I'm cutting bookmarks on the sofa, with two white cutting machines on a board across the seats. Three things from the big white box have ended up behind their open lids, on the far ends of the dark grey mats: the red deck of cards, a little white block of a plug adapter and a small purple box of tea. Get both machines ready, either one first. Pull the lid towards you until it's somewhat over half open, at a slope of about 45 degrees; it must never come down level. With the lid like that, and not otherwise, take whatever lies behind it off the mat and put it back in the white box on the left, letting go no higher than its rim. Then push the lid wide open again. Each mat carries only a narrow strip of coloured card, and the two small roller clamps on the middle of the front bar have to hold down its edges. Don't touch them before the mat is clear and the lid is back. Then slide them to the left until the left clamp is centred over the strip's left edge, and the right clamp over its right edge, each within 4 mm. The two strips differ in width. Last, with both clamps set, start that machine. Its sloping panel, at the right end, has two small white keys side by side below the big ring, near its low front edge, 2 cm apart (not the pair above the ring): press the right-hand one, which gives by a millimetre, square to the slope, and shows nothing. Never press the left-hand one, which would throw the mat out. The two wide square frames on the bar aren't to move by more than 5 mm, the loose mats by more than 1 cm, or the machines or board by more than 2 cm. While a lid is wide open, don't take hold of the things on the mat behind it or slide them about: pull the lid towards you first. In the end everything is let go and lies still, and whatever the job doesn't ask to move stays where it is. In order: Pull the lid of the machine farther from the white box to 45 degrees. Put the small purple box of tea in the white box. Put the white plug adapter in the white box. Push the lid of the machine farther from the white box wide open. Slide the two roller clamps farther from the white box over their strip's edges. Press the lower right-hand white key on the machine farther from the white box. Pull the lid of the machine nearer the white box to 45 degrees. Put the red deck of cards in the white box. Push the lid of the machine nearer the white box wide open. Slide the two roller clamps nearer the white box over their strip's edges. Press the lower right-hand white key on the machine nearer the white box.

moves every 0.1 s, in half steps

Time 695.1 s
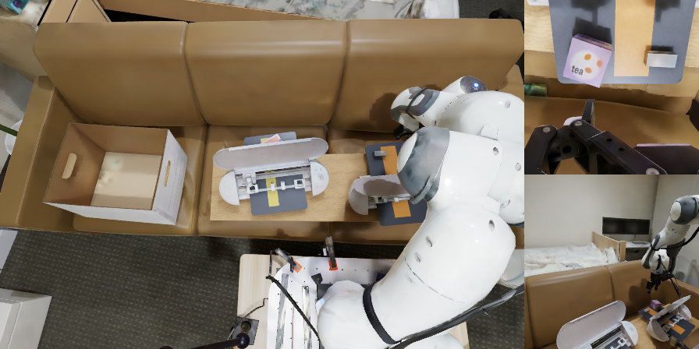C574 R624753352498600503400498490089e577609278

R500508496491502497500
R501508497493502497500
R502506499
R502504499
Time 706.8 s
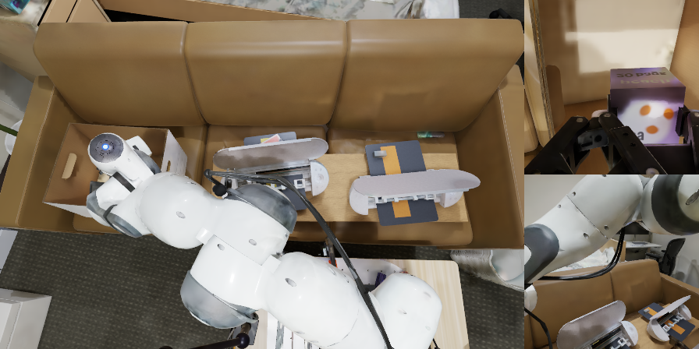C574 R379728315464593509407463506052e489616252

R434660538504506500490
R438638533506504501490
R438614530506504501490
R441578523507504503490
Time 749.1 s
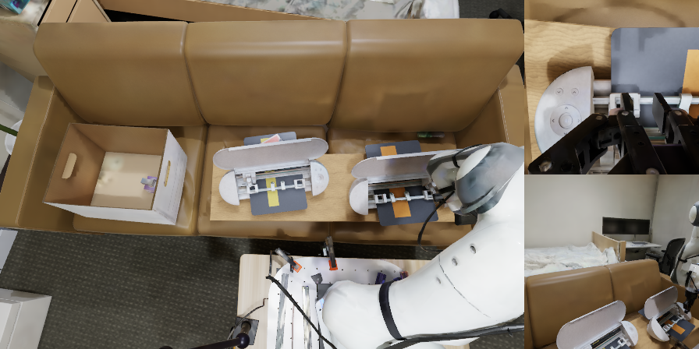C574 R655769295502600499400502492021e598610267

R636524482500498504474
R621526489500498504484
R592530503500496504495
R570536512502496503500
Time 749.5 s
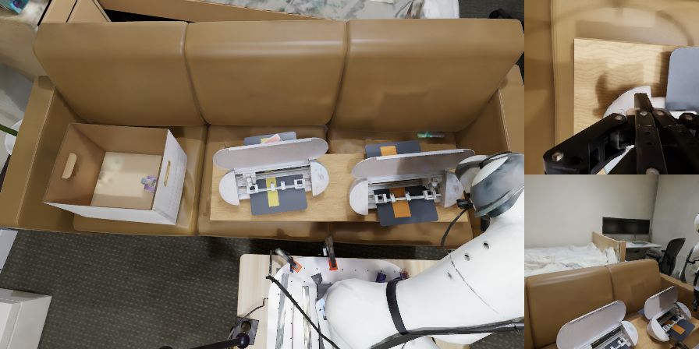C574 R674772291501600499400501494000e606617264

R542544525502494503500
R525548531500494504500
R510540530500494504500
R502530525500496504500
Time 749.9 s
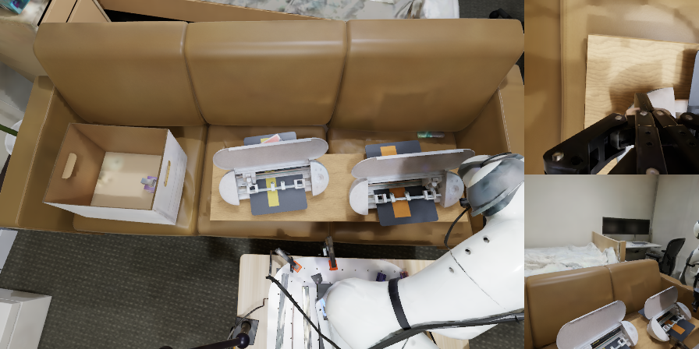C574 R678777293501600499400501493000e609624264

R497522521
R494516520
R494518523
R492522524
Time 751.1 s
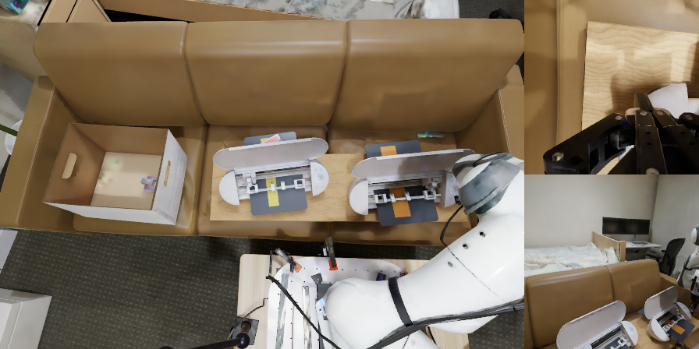C574 R678783297501600499400501491000e610630266

R490502511
R492502510
R494504509
R495504508
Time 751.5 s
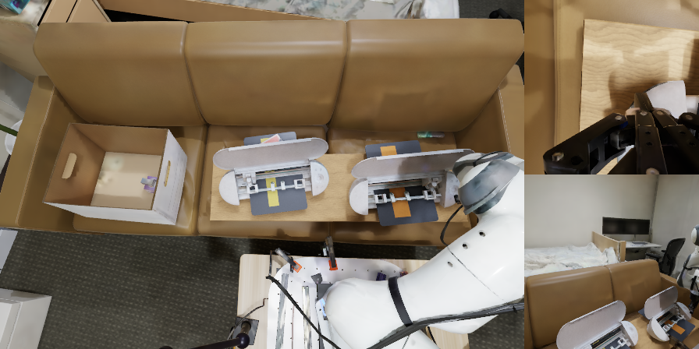C574 R678783298500600499400500491000e610630266

R496504505
R496504505
R496504505
R496504505
R496504505
R496504505
R496504505
R496504505
R496504505
R496504505
R499466484
R501428464
R500402452
R498380442
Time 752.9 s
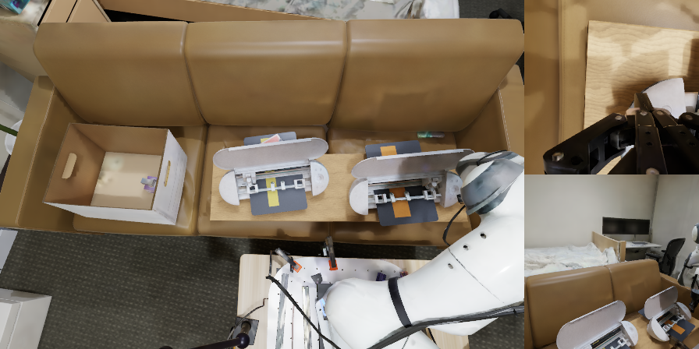C574 R679779297500600499400500492000e609626265

R494348447
R489324457
R482298464
R475280469
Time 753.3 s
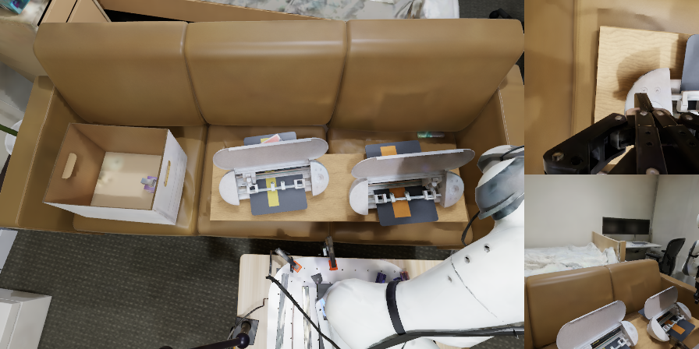C574 R681757295500600500400500492000e604611261

R447296470
R422320472
R383368473
R355406474498498501500
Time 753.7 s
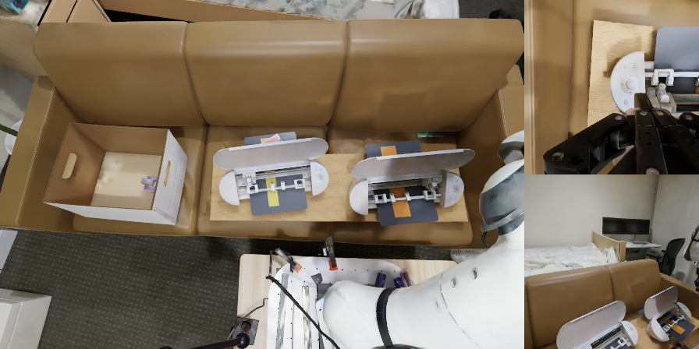C574 R674733297500600500400500491000e592594255

R319446478
R298470482
R293482486
R295484484
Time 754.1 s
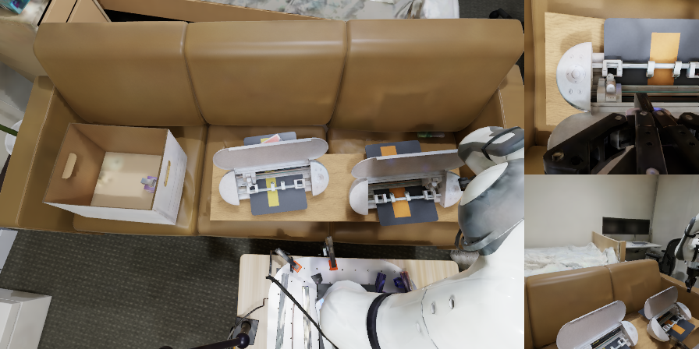C574 R646731300498600497401498490000e579584252

R302480485
R308478486505500497500
R312474488507500496500
R314474491508500497500
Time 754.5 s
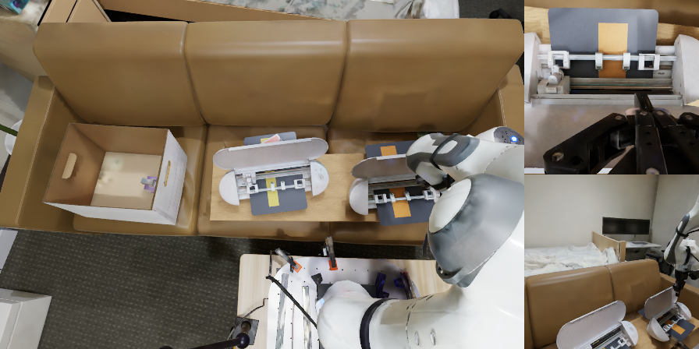C574 R617731303499600497401498490000e568578248

R315476493508500497500
R315476493506500498500
R318478494506500498500
R321478496506500498500
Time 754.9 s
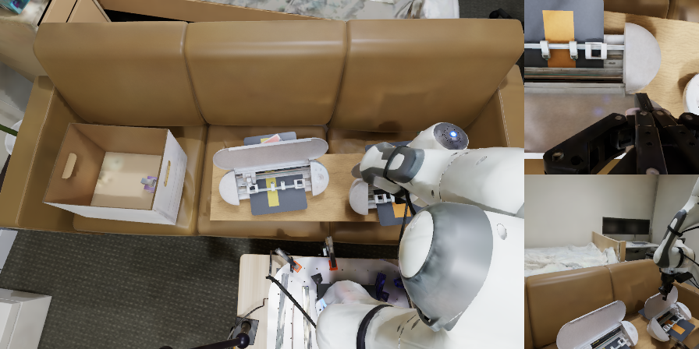C574 R588731306499600497401499490000e559575244

R324480497506500498500
R327482497506500498500
R330482498506500498500
R332484501506500498500
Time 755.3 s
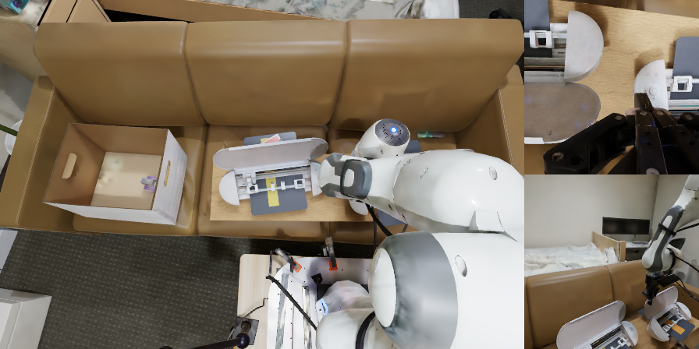C574 R559730308499600497401499489000e551574241

R333484503506500498500
R337486505506500498500
R338486511506500498500
R342488516
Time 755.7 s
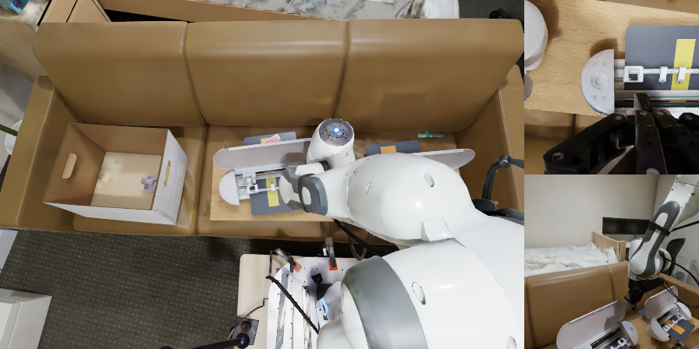C574 R531729310500600499401500489000e543574241

R358492515
R374498515
R400500514
R419502514
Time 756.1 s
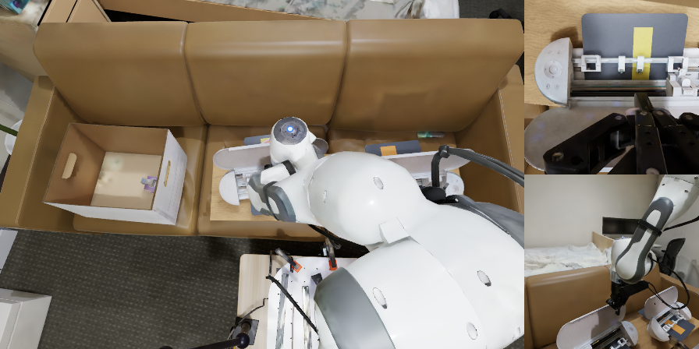C574 R509728312499600500401499489000e537575242

R444502512
R463502509
R487500506
hold
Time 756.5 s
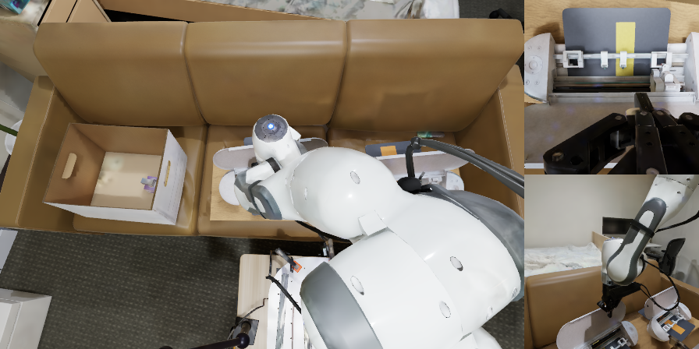C574 R500729314499600500401499489000e534577245

R512498500
R515496497
R515496497
R515496497
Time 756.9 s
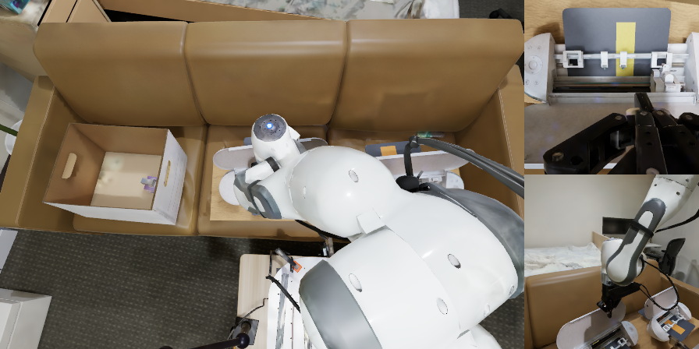C574 R500729314500600499401500489000e534577245

R513494499
R512494500
R509494499
R505494497
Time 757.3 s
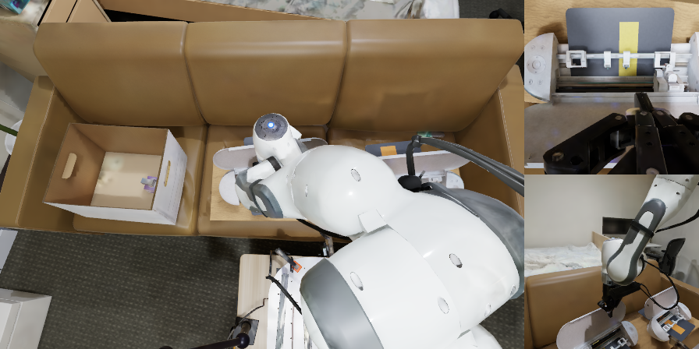C574 R502729314500600499401500489000e534577245

R504494495
R501494494
R501496494
R501498497
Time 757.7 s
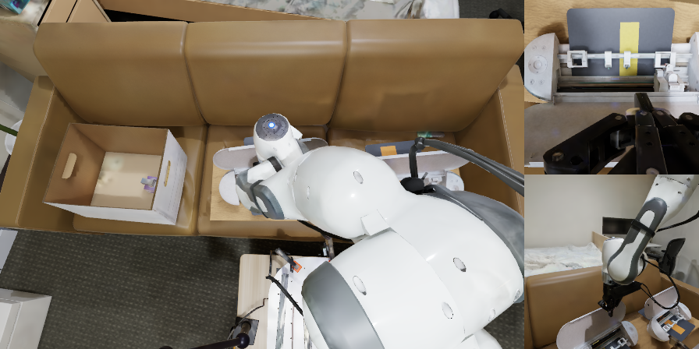C574 R502728314500600499401500489000e535577245

hold
hold
hold
hold
R493500552501498502540
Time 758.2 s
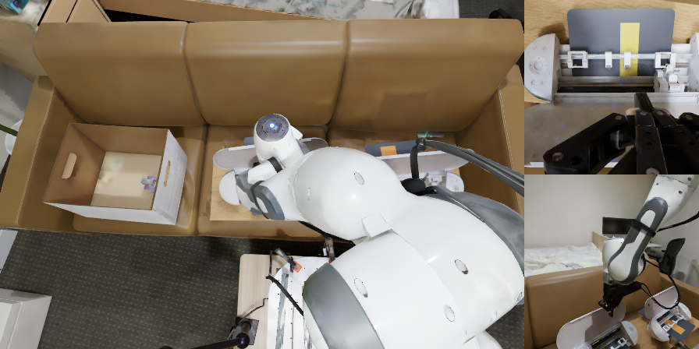C574 R502728314500600500401500489001e535577245

R487498601501498502540
R480498661500498500540
R476504699498496501540
R475528697497496499540
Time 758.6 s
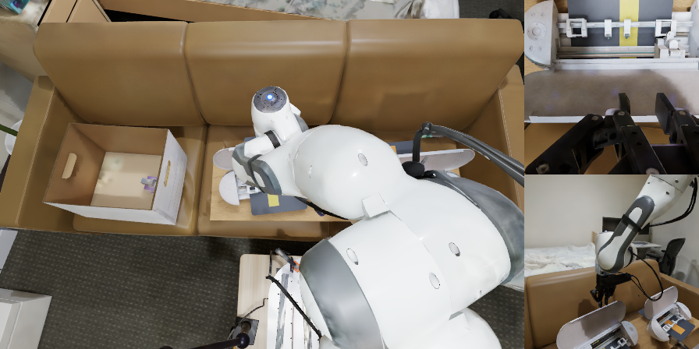C574 R500723333500600502401500490037e534580251

R475550680496496500540
R476580637496496500540
R479598604496496500537
R484614556497496499527
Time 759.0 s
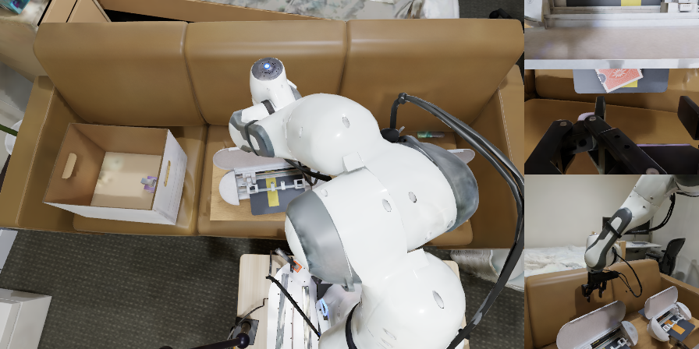C574 R499730351500600500401500490076e532590264

R488622522497496499517
R489610502500496500507
R491598494
R493560467
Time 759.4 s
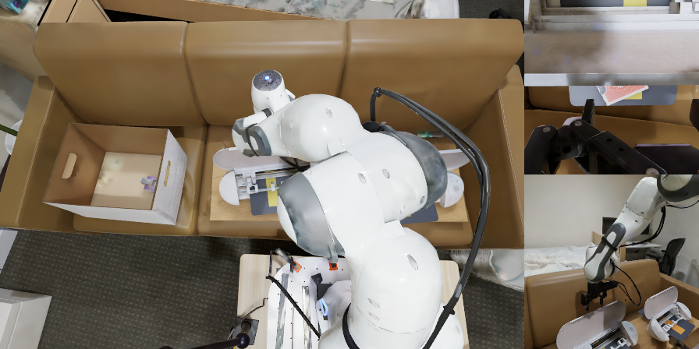C574 R499743350500600499401500490089e530597270

R497530440
R500508412
R504494395
R508494383
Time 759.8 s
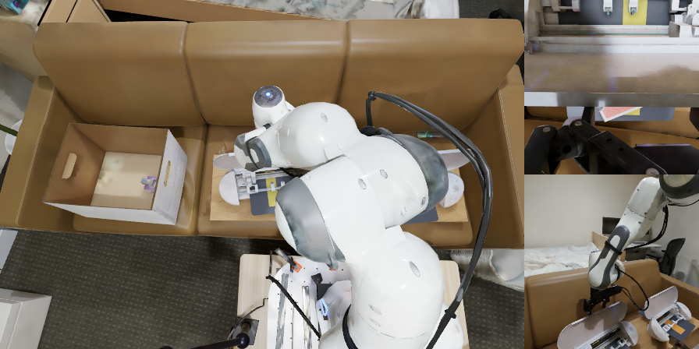C574 R499746340500600499401500488089e529595268

R509500378
R511512384
R510522389
R508532405
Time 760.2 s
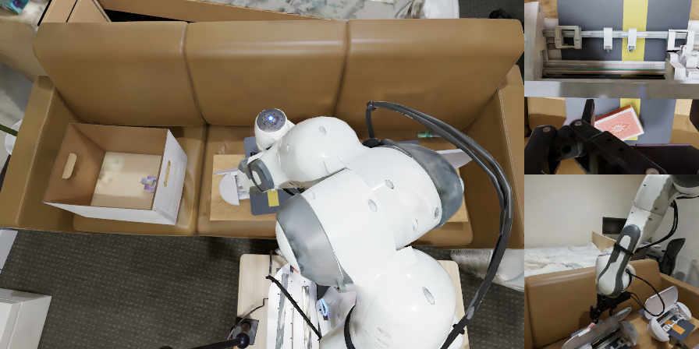C574 R501747325500600499401500487089e529590263

R506538417
R502528444
R499518465
R495484510
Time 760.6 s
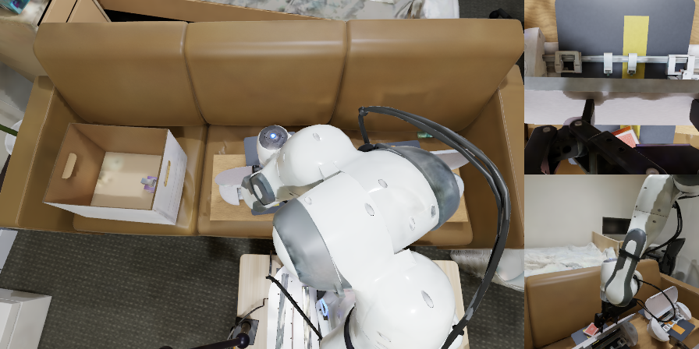C574 R502750317500600499401500487089e528590262

R490454547
R486442582
R485440607
R486480630
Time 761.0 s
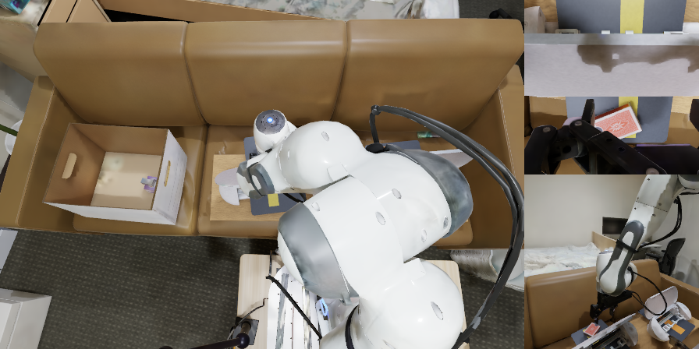C574 R500742327500600501401500489089e529589261

R487524642
R483562651
R480588658
R479590644
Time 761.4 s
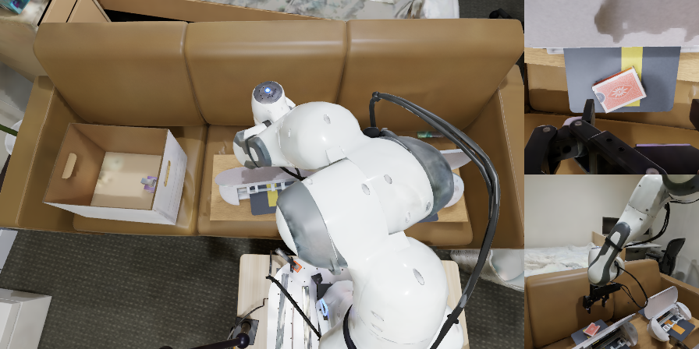C574 R499743347500600501401500490089e529596268

R479584630
R482570602
R484556579
R488542551
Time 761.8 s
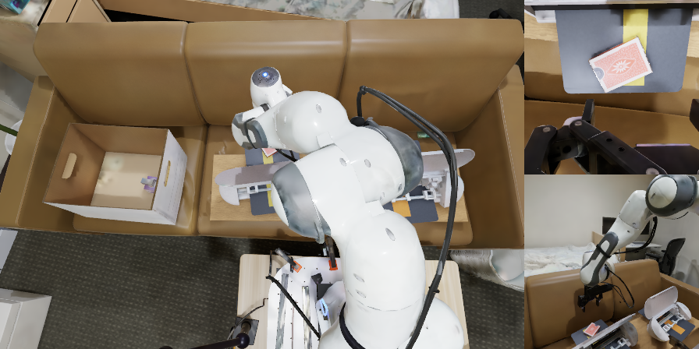C574 R497749359500600501400500490089e528606277

R490534533
R493528519
R495524510
R495524508
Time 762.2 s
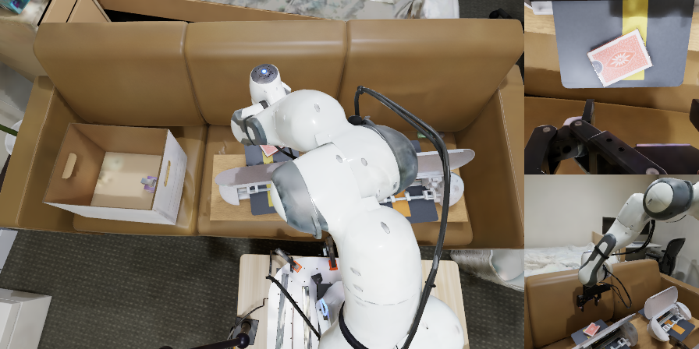C574 R497751362500600501401500490089e527609278

R497524507
R496522505
R496518505
R497510502
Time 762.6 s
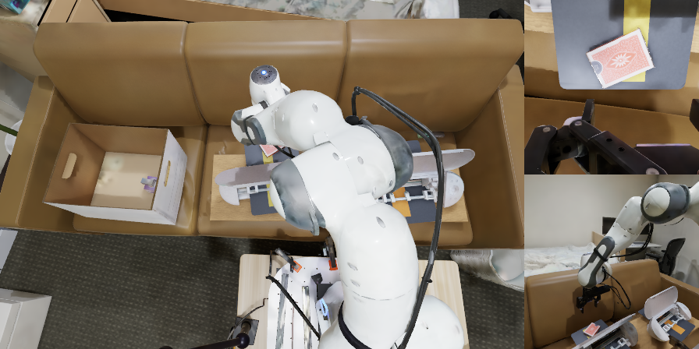C574 R497754363500600500401500488089e527611280

R497502502
R497496499
R497494499
R498494497
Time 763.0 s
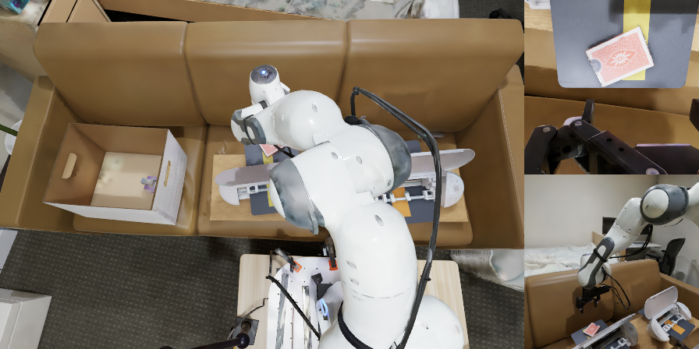C574 R496754364500600500401500488089e527612280

R500496496
R500496496
R501496494
R502496496
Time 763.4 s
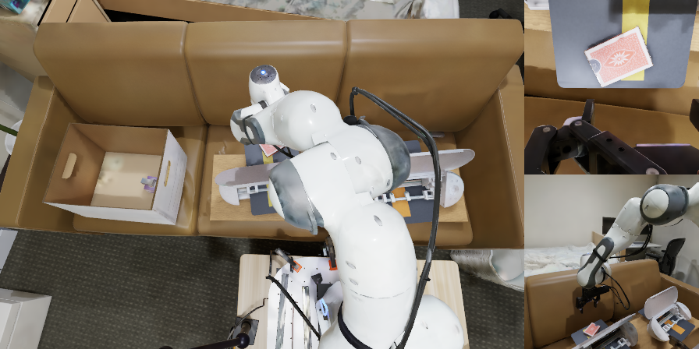C574 R496754364500600500401500488089e527612280

R502496496
R502496496
R506512494500522500500
R506526491500544500500
R510544489499568498500
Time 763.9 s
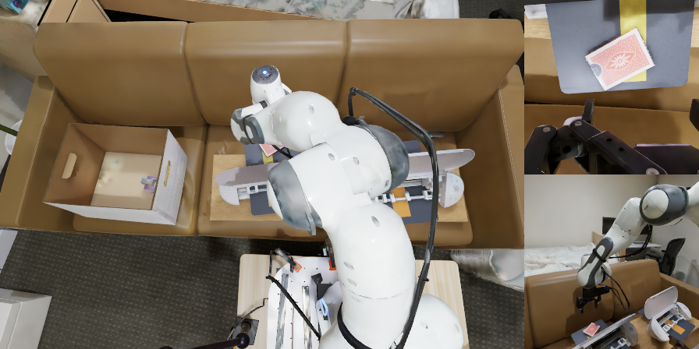C574 R497755363499600499400499500089e526613280

R509558487499580498500
R508568490502586499500
R507572496503586498500
R507572500506584498500
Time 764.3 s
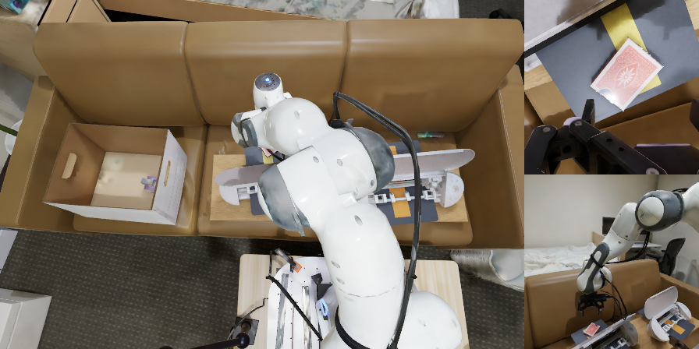C574 R499762360499600497408501540089e522616280

R508570502506584498500
R506566506504578500500
R507562507503574498500
R505554511503564498500
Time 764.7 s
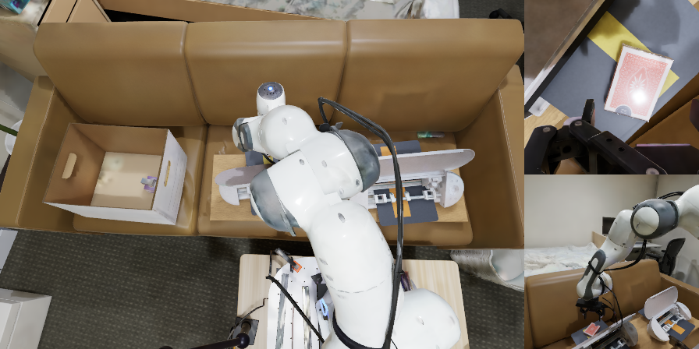C574 R500770358499600497429501571089e518621280

R501548513506554498500
R500542514506542498500
R499536513506534498500
R499530513504524500500
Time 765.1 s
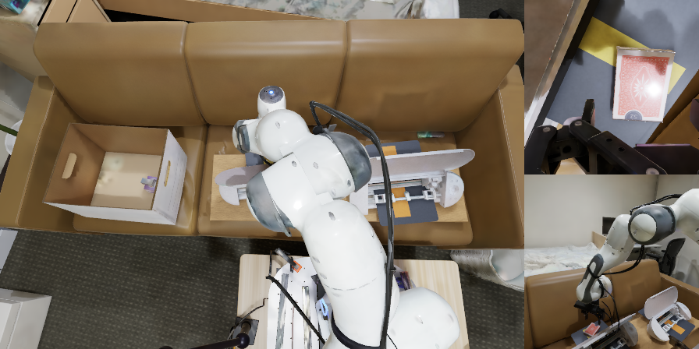C574 R501773358500600498443502582089e516624281

R499524513504516500500
R500520514504510500500
R499518513504508500500
R499518513504506500500
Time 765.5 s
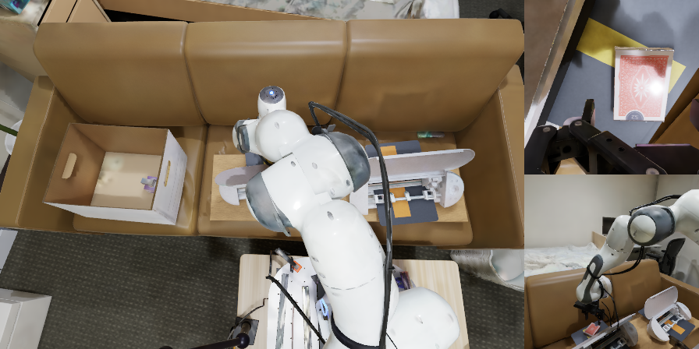C574 R501774358499600498447501585089e516625281

R498518511504506500500
R499516510
R499514506
R498508504
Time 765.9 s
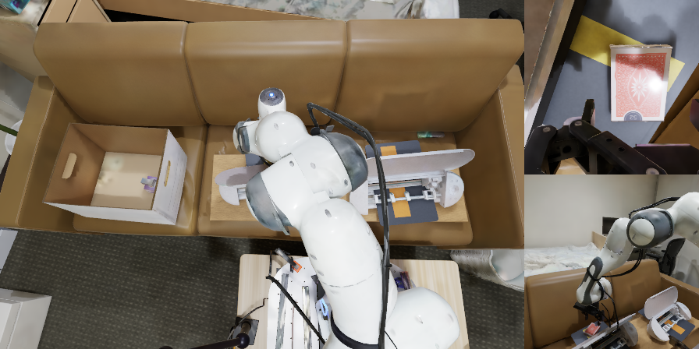C574 R501776359500600500449500586089e516626281

hold
R496498500
R497496499
R499496498
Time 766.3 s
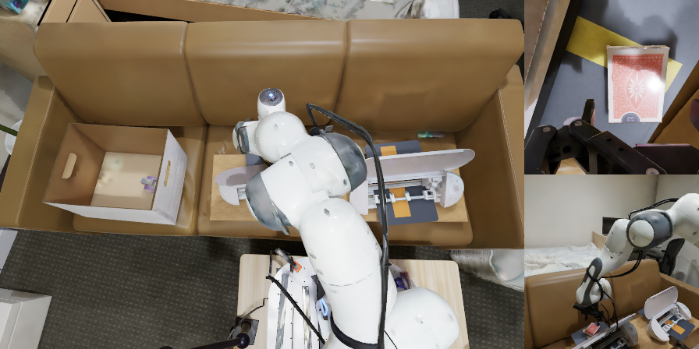C574 R500776360500600500449500586089e516627281

R501496497
R502496496
R502496496
R502496496
R502496496
R502496496
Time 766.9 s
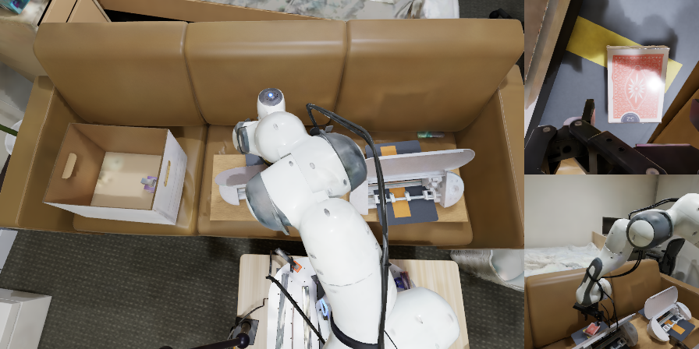C574 R500777360500600500449500586089e515628282

R500534496
R494572494
R496586498
R499590506
R500566512
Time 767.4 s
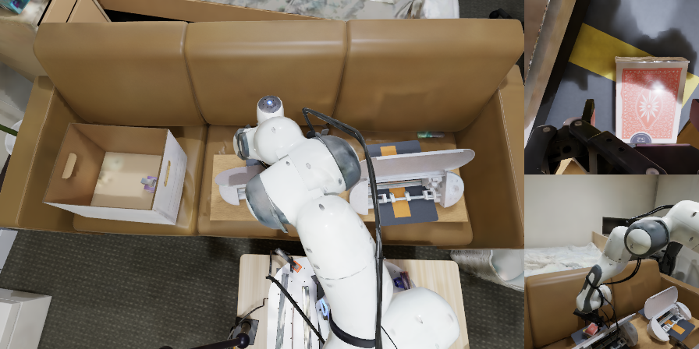C574 R500786357500600499449501586089e515633283

R499540517
R497520518
R496510517
R497508514
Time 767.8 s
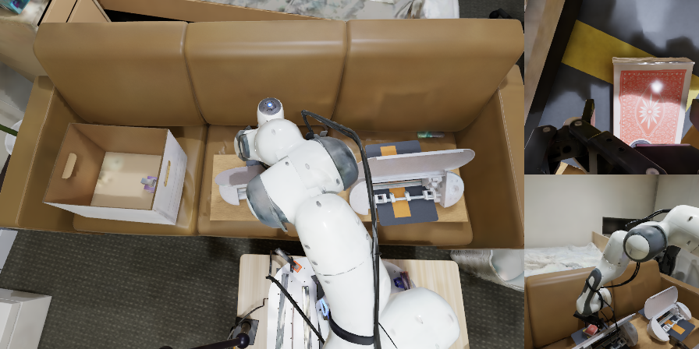C574 R500788358500600500449501586089e515636283

R499508510
R500510507
R499508503
R498506501
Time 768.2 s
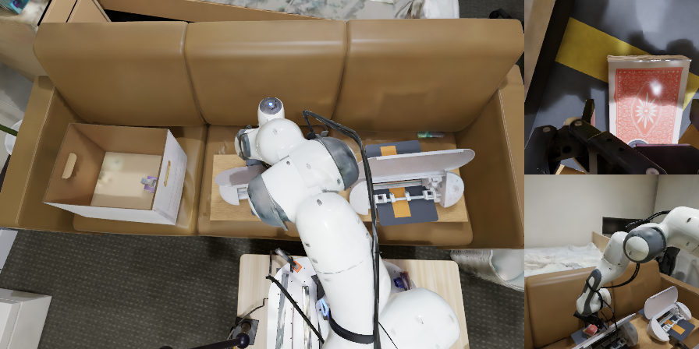C574 R500789359500600500449500586089e515638284

hold
hold
hold
hold
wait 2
